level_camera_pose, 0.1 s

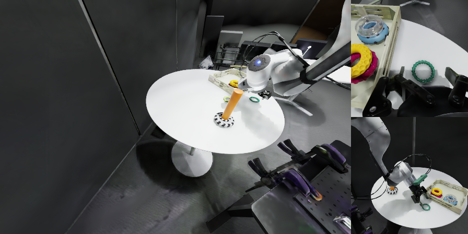R 533 393 578, 59 70 40, 56 0 -83, 87. Camera 437, 1 72 69, 100 -1 0
R633598395559570540556500417087

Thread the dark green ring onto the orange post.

R634599394559570539555500417088
